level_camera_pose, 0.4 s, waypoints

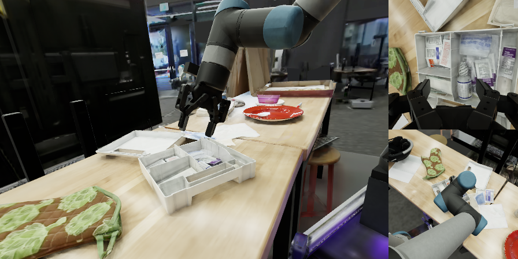R -8 155 467, -38 90 -21, 79 43 43, 70. Camera 266, -3 31 95, 100 9 0
R498539367462590479579543543070

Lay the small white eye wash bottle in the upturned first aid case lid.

R495548372461590480580543542018
